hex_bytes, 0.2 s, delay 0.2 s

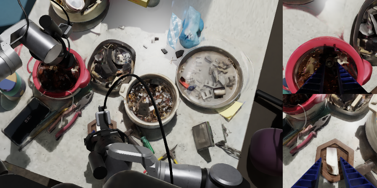R -135 1068 163, -29 80 52, 95 21 21, 45. L -268 1063 397, 6 98 16, 94 -1 -34, 29. Camera 1126, 0 96 26, 100 0 0

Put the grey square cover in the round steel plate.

87381C6F68147E17D17698188056798068097FCB7C
